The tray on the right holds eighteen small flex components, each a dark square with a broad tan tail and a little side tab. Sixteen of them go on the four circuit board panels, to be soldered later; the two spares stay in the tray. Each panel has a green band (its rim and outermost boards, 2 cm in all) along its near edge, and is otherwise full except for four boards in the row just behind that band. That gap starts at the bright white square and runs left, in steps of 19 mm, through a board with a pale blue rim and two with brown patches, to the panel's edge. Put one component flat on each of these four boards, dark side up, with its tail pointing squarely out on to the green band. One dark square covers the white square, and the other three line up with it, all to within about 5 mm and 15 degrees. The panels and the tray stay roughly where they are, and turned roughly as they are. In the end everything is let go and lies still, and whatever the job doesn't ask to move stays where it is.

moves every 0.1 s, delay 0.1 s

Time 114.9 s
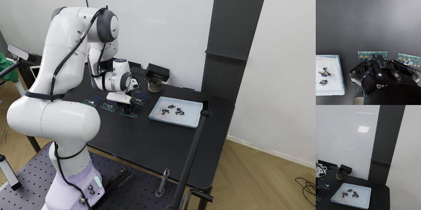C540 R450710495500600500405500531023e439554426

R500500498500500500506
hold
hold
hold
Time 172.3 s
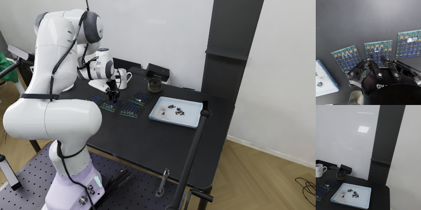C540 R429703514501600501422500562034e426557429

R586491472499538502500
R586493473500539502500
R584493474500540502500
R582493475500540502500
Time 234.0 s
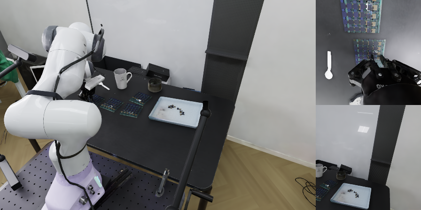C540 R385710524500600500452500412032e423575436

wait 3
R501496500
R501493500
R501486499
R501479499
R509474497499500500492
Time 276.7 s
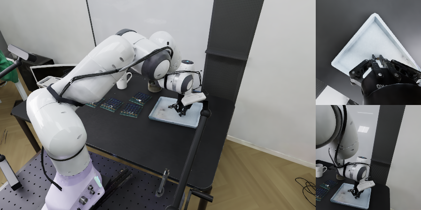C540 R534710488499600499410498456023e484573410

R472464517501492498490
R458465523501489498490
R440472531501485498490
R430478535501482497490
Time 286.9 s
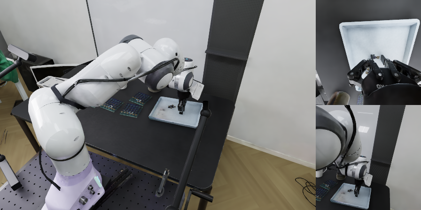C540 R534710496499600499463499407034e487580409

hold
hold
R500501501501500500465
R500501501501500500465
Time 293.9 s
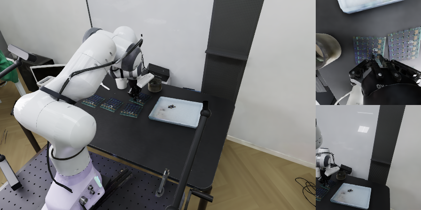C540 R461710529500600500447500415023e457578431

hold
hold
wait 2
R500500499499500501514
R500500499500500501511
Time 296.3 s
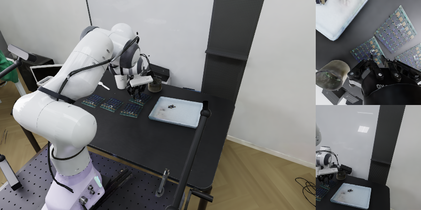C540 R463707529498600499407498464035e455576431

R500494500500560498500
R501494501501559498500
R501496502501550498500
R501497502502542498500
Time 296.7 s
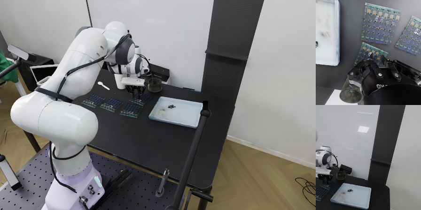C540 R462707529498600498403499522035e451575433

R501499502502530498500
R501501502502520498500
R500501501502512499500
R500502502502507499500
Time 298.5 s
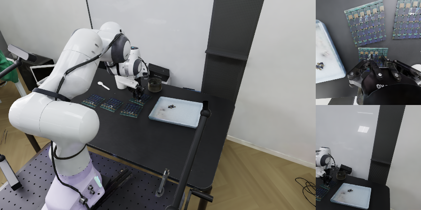C540 R463709529500600499415500553035e446576434

R499507499e501504501
R499506500e501504501
R500504500
R500502501
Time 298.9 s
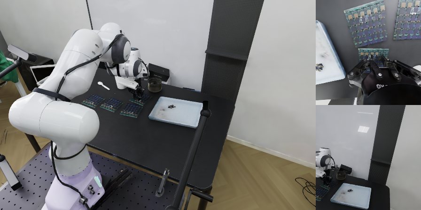C540 R463710529500600499415500553035e447576434

hold
hold
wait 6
R500500501500500500481
R500500501500500500481
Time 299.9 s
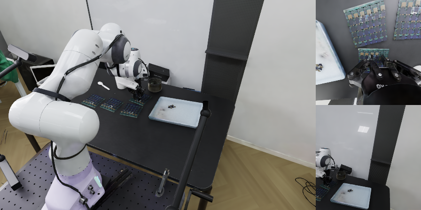C540 R463710529500600499415500553033e447576434

R500500500500500500484
R500500500500500500494
hold
hold
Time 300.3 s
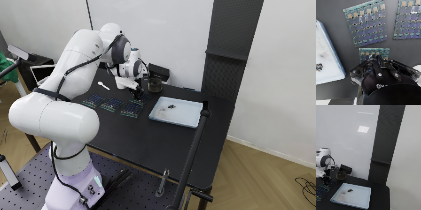C540 R463710529500600500415500553015e447577434

R500500500500500500519
R500499500500500500520
R500499500500500500516
R500499499500500500507
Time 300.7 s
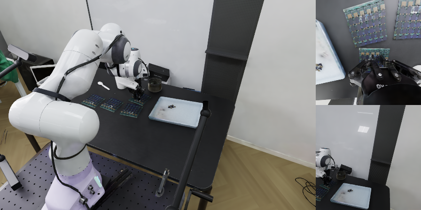C540 R463710529500600500415500553031e447577434

R500499500
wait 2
R500496499
R500493499
R501486499
R501479499
R504473497500506500492
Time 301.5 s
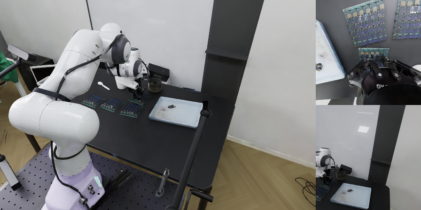C540 R463710530500600500415500553035e447576434

R507470493499511500492
R516473485498524501494
R523477478497535501500
R533483473497547501500
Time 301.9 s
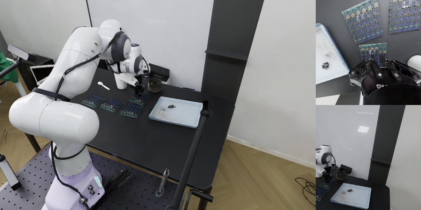C540 R466704532501600502424499565026e447573433

R538488470497556501500
R540491469498561502500
R540492470498564501500
R539491472499565501500
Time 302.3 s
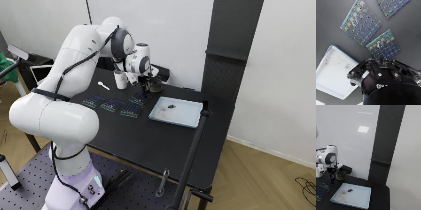C540 R479702525500600501471499596026e449570432

R538491474499566500500
R537491476500566500500
R538491477500566500500
R538491477500566500500
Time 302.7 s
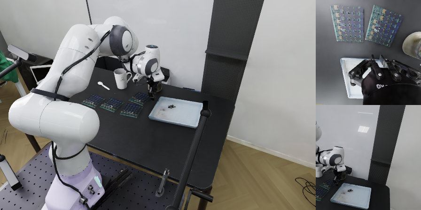C540 R492702519500600500537500593026e449569431

R539492478500566500500
R538494478500566501500
R538498478500566501500
R535503480499563501500
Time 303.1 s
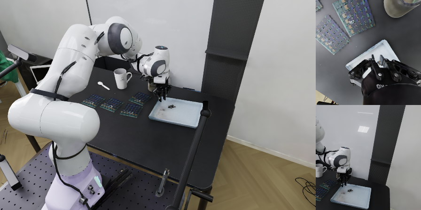C540 R506701513501600501587499548026e450569431

R533506482499559501500
R525508488499548501500
R519509494500538501500
R510507499500524501500
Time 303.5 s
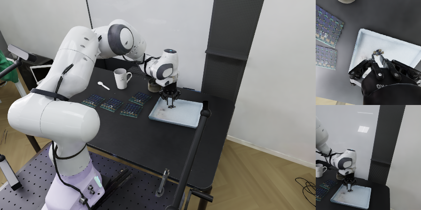C540 R517703506501600500600499493026e451572431

R504505502500514501500
R500503504500507501500
R498501505500504501500
R498499505
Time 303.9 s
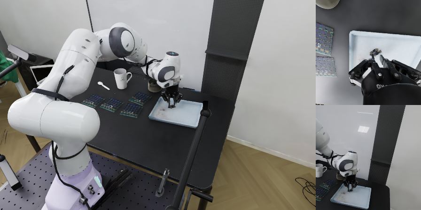C540 R519706505501600500598499478027e452575432

R498498504
R499497504
R499497503
R499496503
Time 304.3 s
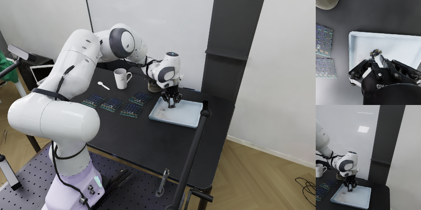C540 R519707505501600500597499477027e452575432

R498496503
R498497503
R499498502
hold
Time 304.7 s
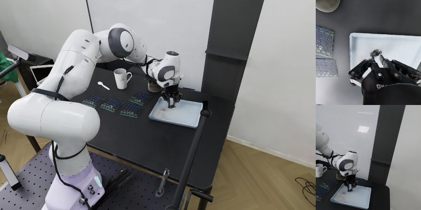C540 R519706506501600500597499475027e451576433

hold
hold
hold
hold
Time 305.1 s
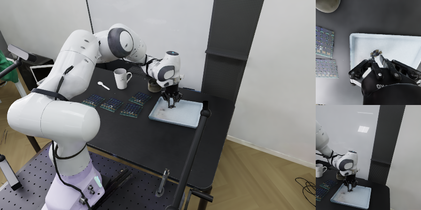C540 R519706506501600499597499475027e451576433

hold
hold
R501498502
R502496505
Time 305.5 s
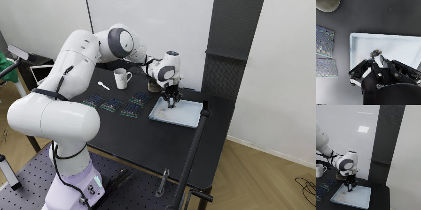C540 R519706506501600499597499476027e451576433

R503498506
R503501507
R503503505
R503504503
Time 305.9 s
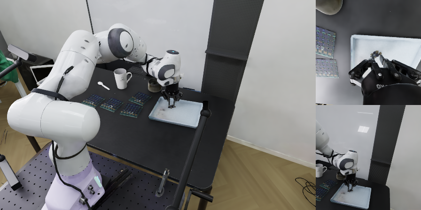C540 R519705507500600500597500477027e451577433

R503503501
R503502500
R502501500
hold
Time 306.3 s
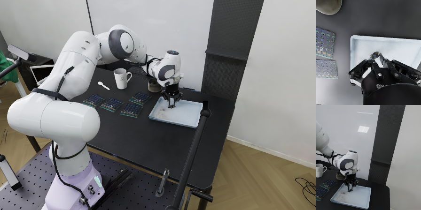C540 R519706508501600500597499477027e451578433

hold
hold
R499504501e502503500
R499511501e503508501
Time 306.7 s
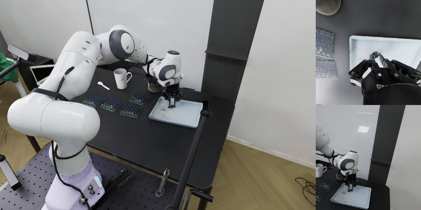C540 R520706508500600500597499476027e452578433

R499515500e504510501
R499513500e504509501
R500508501
R501503503
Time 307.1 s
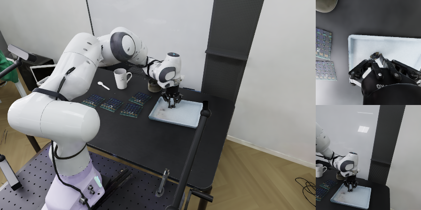C540 R519709507500600499597500476027e452580433

R501502503
R500502502
R500502501
R500502501
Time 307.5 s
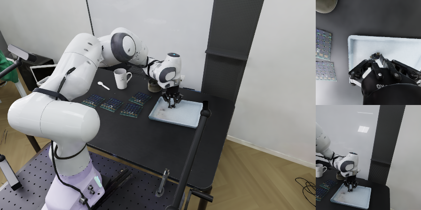C540 R520709508500600499597500476027e452581433

hold
hold
hold
hold
R500501501501500500473
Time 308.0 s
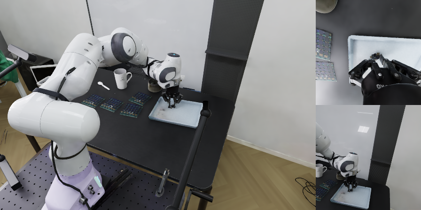C540 R520709508500600499597500476027e453581433

R500500501501500500473
R500500500501500500476
R501501498500500500483
R501500498500500500483
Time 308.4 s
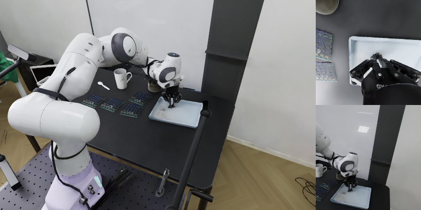C540 R519709508500600500597500476017e453581433

R501500498500500500483
R501497498
R501495498
R501491498
R501488498
R501486498e493491500
R501484497e492490500
R500485497
R498486497
R497487497
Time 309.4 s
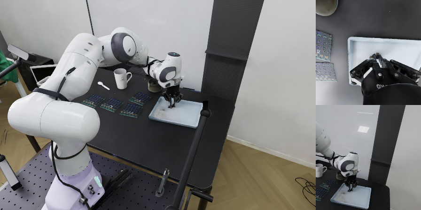C540 R520709509500600500597500476017e453580433

R496488497
R496488497
R496488497
R496489496
R495492495
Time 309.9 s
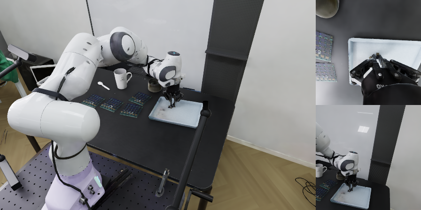C540 R521707509501600501597499475017e452580433

R496495495
R497498496
R499500497
R500502499
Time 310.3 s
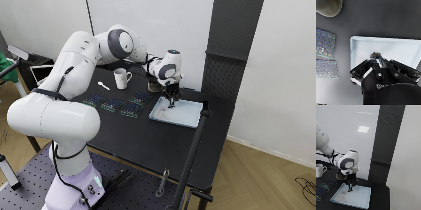C540 R520705508500600500597500476017e451578433

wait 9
R500499502
R500497502
R496494503500494500490
R492491504500489500490
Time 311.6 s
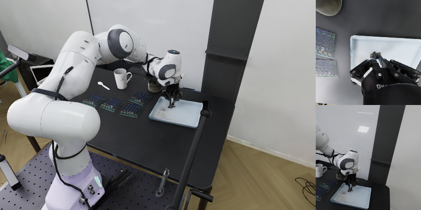C540 R519705508500600500597500477017e450577433

R482487507500476500490
R473485509500465500490
R462485511499452499490
R455487510499444499490
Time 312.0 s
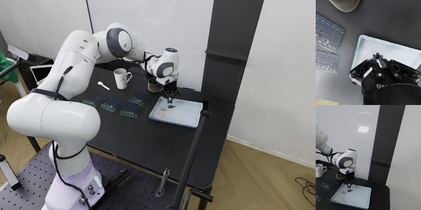C540 R515703512499600501600501502017e449576433

R452490510500439499490
R452493511500436499490
R453495511501435498490
R455496511501434498490
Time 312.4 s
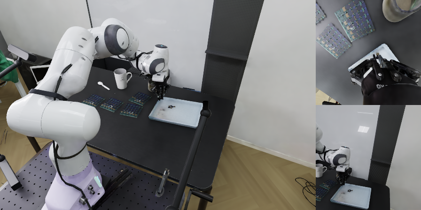C540 R499701517498600499580502560017e446572433

R455497511502434498490
R456497512502434498490
R456497512502434499490
R457497513502434499490
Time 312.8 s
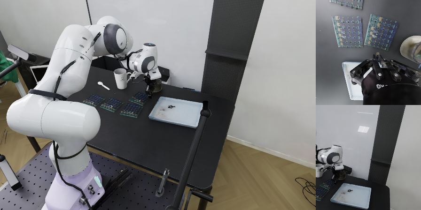C540 R484701523498600499525502597017e444570433

R458498514502434499490
R459500515502435499490
R462505516502438499490
R465509517502441499490
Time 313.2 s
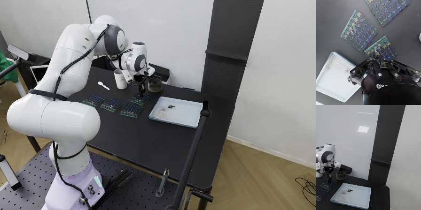C540 R469701527498600498458501591017e443570433

R474513515502452499490
R482518513502462499490
R493518510502476499490
R500516509502486499490
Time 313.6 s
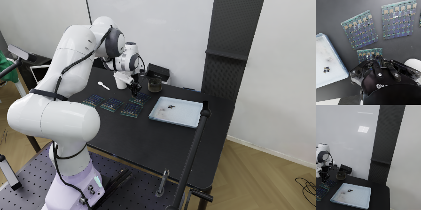C540 R458703530498600498421500561017e442571434

R505513508502492498490
R506510508502496498490
R506509508502498498490
R505508507502498499490
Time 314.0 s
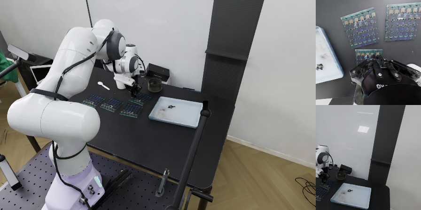C540 R458706530499600498416500555017e442574435

R505507506502498499490
R505506506
R505505506
R504504506
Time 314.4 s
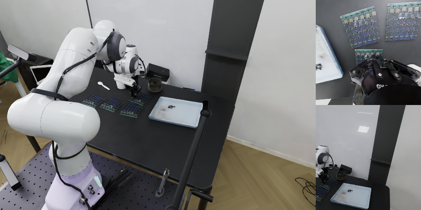C540 R458706531499600498416500554017e442575435

R504505506
R504504505
R503504504
R502502503
